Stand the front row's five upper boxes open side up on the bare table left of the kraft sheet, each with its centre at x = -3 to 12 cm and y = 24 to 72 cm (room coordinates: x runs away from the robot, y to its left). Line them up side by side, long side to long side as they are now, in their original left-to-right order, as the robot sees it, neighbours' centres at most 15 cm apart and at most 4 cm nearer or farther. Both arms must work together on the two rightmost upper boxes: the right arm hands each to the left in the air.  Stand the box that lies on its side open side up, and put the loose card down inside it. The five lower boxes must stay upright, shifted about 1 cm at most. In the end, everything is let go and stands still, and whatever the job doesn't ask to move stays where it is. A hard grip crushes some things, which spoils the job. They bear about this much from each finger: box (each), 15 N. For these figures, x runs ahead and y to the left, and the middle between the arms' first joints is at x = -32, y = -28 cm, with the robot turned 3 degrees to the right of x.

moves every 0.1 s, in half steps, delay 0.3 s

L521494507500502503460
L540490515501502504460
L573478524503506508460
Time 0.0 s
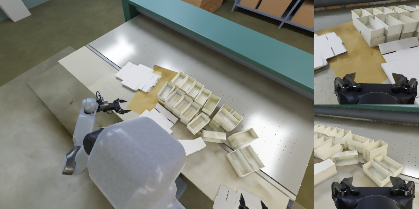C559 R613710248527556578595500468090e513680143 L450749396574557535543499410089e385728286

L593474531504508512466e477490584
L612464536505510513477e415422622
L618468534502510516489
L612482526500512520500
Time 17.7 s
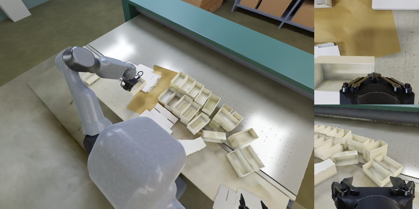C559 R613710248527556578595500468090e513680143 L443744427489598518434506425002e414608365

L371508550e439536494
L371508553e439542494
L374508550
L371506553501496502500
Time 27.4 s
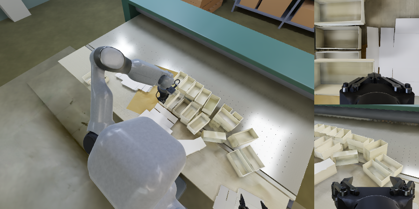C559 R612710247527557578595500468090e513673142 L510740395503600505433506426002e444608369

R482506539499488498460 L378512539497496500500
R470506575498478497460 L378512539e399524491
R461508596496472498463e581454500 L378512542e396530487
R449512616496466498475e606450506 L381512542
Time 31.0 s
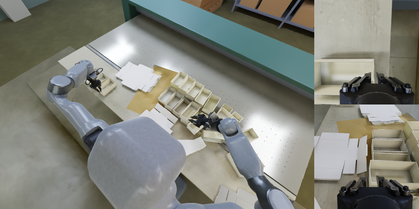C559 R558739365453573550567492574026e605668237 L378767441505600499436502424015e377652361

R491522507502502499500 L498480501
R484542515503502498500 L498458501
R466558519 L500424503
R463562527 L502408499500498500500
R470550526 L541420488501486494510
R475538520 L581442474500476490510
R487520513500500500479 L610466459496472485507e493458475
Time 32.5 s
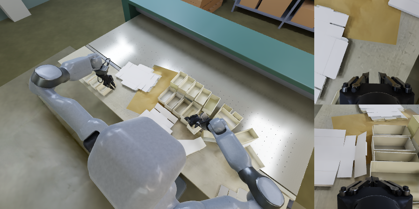C559 R551751372454573552568491573003e603673246 L420741429524597503478508403024e379626353

R377468551501508504500e480484579 L626476460499470483500e483520491
R361490550498508504500 L628476459499470483500e483526498
R361492553498510504500 L631474456496470482500
R359492550499508506500e455506599 L625474458496470482500
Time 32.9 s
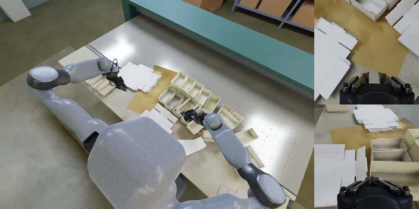C559 R539739378457571555573492568003e602669251 L446736423534594509504508400024e378626351

R363492546499506506500e451494597 L626474457496470482500e503532520
R402494534498504501500 L626474457498470484500e529492531
R429494525501502502500 L622478458499470486500
R465496514e482468532 L611482456497472487500
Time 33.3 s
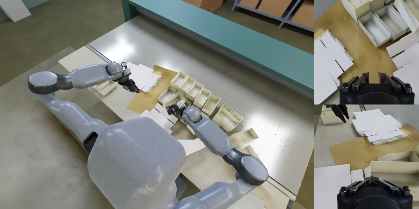C559 R514738389460571558580495560003e596671268 L471731416543589517530504405024e375634353

R485500504e492450519 L606484457496476488500e555476541
R510500503 L582486469497482490500e566434529
R507498502 L554492475499488496500
Re496470508 L522502486
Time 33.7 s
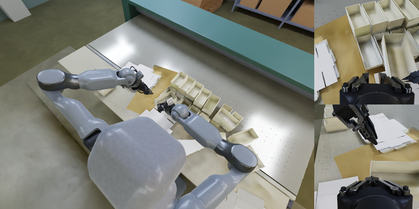C559 R501737393459570559581497559003e590670278 L496726409548584526552497415024e381635360

Re496470508 L507502492e511486501
Le506490498
hold
hold
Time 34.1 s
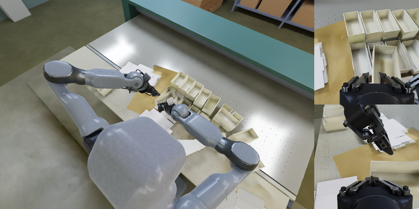C559 R502737393460570559581497559003e590664279 L506724406549582529558494419024e390627364

hold
hold
hold
hold
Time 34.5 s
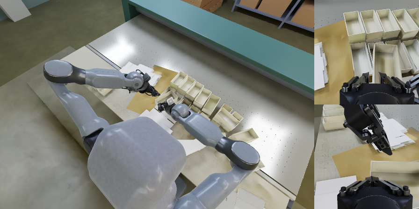C559 R503737393460570559581496559003e589663280 L506724406549582529559494419024e390626364

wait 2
L512518509502504499500
L522536516502508499500
L527552522e560484532
L533556525e571484536
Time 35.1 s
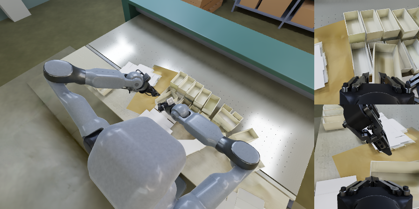C559 R503737393460570559581496559003e589662280 L506725406549582529558495419024e392626364

L524550521
L518538516
L513518510500502500480
L507506505500502500480
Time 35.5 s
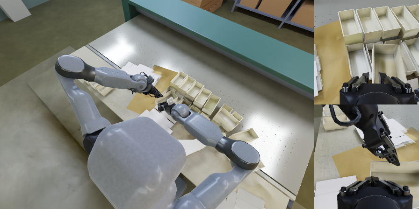C559 R503737393460570559581496559003e589662280 L512734409550582528555495417024e402624370

L504500505500500500488
L501500504
L501500504
L501498504
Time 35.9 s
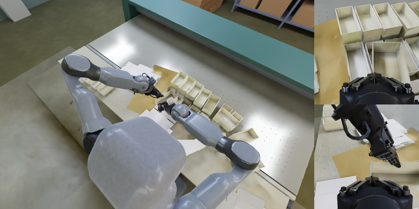C559 R502737394460570560581496559003e589662280 L514738410550582527555494416003e406625372

L501498504
L501498504
L501500504
L500500503
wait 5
R499500498500500500522
R500500497498500501522
R509482488500500500517e503454495
R522464483499502498506e508432484
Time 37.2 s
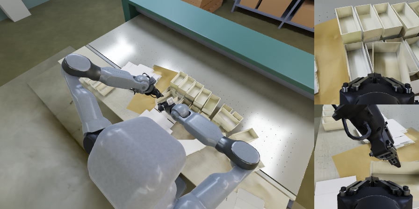C559 R503737394460570560581496559005e589661280 L514738411550582527555494417002e406625372

R541440465 L478504504500498500500
R551426452 L454506513
R578448437503500498500e538430409 L419512520498494501500
R600476430e539436394 L397514527498492501500
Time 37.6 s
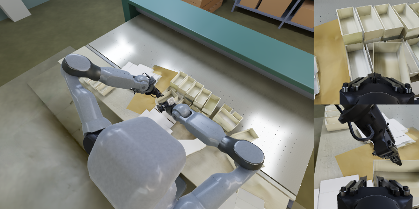C559 R504733390460571558581497559024e591654277 L513738412550582528555495417002e405625372

R619504422501502494500 L383518533498490501500
R620508423502502496500 L379516537500490500500
R616508422502500496500 L374514540500490500500
R616508422e518484380 L372514541500490500500e478458456
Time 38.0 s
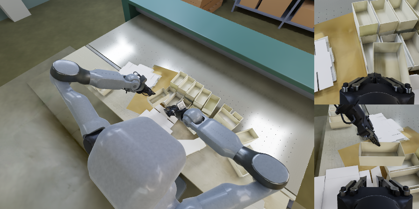C559 R518726376460571558579496561025e598644260 L496740417548582531559496419002e392629366

R615506423503502498500e510488380 L368514545501488502500
R618508423 L365516545500488503500
R616508422500502497500 L365518545500490503500
R616508422502502496500 L365516548501490502500
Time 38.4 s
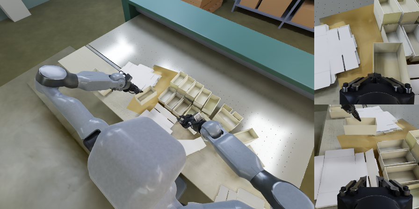C559 R539728360461572557578493562025e603642237 L471743425546582534564496423002e382628357

R609518438 L363516546501488502500
R600532450502504499500 L365516545501488504500
R556540481 L366514546501490504500
R520540512 L367512548501490502500
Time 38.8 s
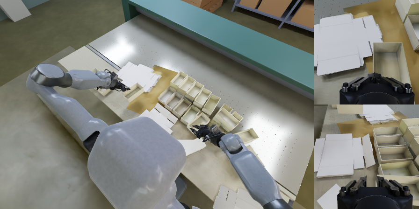C559 R560731344461572557577491564025e603643217 L445747434544582537569496428002e381622353

R495526514 L371524545501490502500
R497512505 L375536542501490502500
L413560528501492502500
L442578517
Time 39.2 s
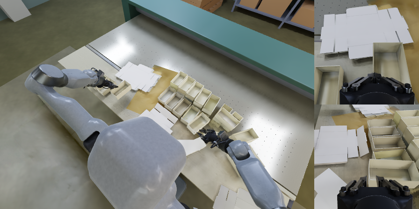C559 R569738341463572558577490562025e603646212 L419750443540582540574497432002e380624353

L478566504
L490544503
L499518506500500500510
L501508502500500500510
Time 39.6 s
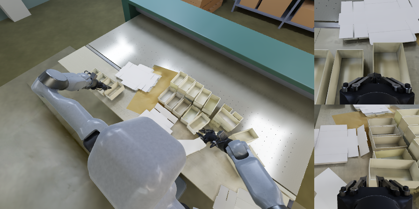C559 R569739341462572558577490563025e603646213 L404762448538582542576498436002e378635356

L501500502500500500507
hold
hold
hold
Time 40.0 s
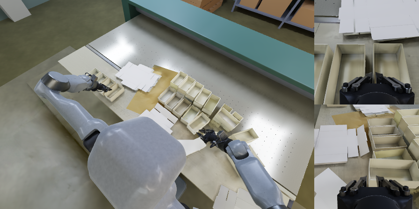C559 R569739341462572558577490562025e603646213 L403767448538582542577498436010e377639357

R491512507502502496500 L493482491
R484524515501504494500 L486464483
R466542519499502496500 L478438472
R464550528501502494500 L479424460
R463550527 L523432454500502500513
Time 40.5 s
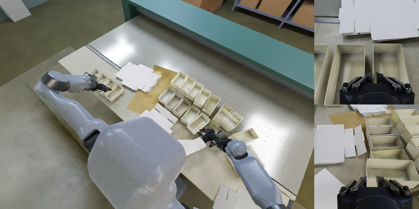C559 R569740343465572560579488561025e603646215 L402764447538582542577498436011e378636357

R466542524 L570446450500506500513
R480532520 L612464448498510497509
R486526518 L622470455498508497500
R491516512500500500481 L628472456498508497500
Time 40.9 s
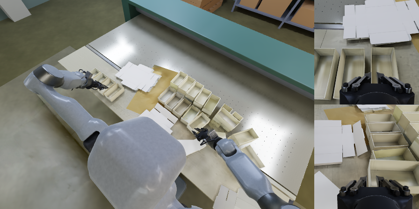C559 R564749348468573560579485559025e605648223 L402750441537582543576499435018e381621352

R495508504500500500481 L628470456498510497500
R497502500500500500487 L626470457499510498500
L625470455499510498500
R497482500 L625472453499510498500
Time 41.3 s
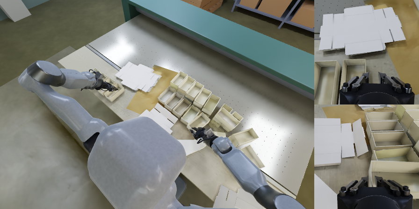C559 R562753351468573560579485559013e605650229 L425744432540583540573498431023e384613348

R497464500 L622472455499510498500
R479438509 L622472455498510497500
R462424517501500502500 L621470456499508498500e496514511
R428440544502498503500 L622472455499510498500e496520518
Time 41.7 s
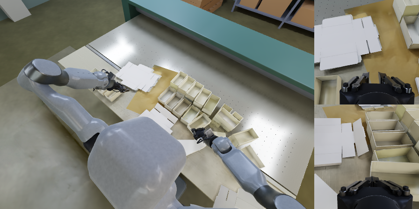C559 R561752351468574560579486559003e605649229 L449738425543583537569497427023e386610347

R406466568501498504500 L627470454499510496500
R387488573499496506500e491512606 L622470458499510498500
R388494575499498506500e485518611 L623472452499510498500
R387496576499498506500 L615474458499510498500
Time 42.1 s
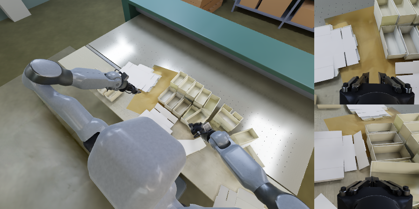C559 R552741357468573561580487558003e604646233 L473732417545583534565496424023e387612350

R387496576498496504500 L605476459499510498500
R387496576499498506500 L577482472500506500500
R388494578499498506500 L555488480
R395496570499498506500e448506602 L527496489
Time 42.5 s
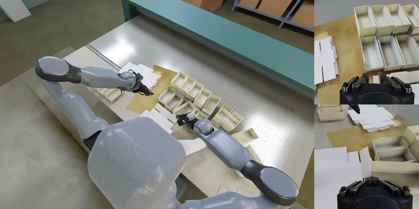C559 R532739373465572560581491558003e601648254 L496726409548582531561495421023e392614357

R402494566501498504500e445502592 L508498497
R427498550
R444496536498498501500
R474500518 Le508488497
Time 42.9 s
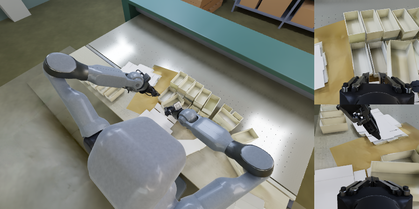C559 R512738387462571560582495558003e593651273 L506724405548582530559495419023e399613361

R491498507 Le508488497
hold
hold
hold
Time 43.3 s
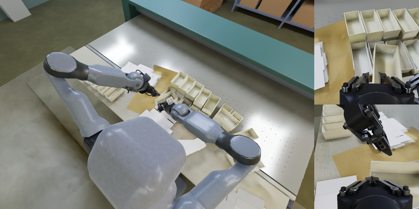C559 R502737393461571559581496559003e587651282 L505724406548582530559495419023e400612361

L513518507500506500500
L524538517498510501500
L528552523500506503500
L534556527501504502500
L529548518
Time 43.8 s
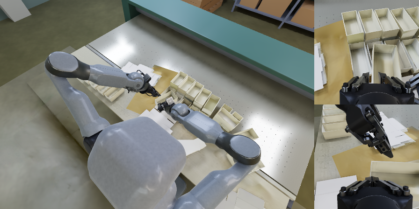C559 R502737393461571559581496559003e587651282 L507727406549583528556494418023e402613363

L522536516
L513518510500500500481
L505508506500500500481
L504500502500500500488
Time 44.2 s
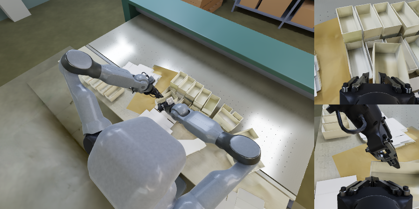C559 R502737393461571559581496559003e587651282 L513737410549583527554495416023e411616370

L502498503
L502498503
L502498503
L501498504
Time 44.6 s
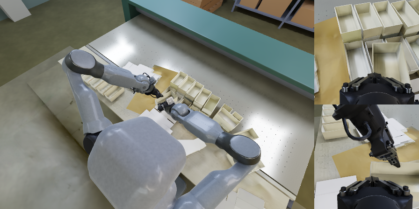C559 R502737394461571559581496558003e587651282 L514739410549583526554495416003e413617371

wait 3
R500500500500500500522
R500500497500500500523
R507480487500500500517
R516462478500500500505 L502502496
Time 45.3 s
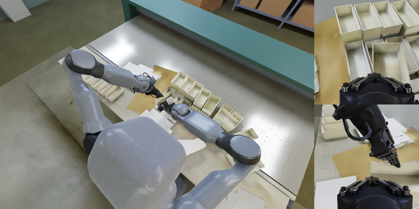C559 R503737394461571559581496558005e587651282 L514739411549583526554495416002e413617371

R537438463503496498500 L481504502500498500500
R549426452503494495500 L459508506
R585450443506478482500e526418419 L423514515500492500500
R607480439511462471500e519418417 L400518518500490500500
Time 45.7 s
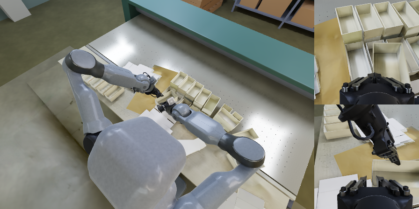C559 R504733390460571558580496559024e589648278 L514738411549583527554495416002e412617371

R634506438512460463500 L384520520498488501500
R629510437510458464500 L379520521498488501500e405530457
R627512436510458464500 L376520523500488500500e417522453
R630510439511458466500 L380520522499486498500
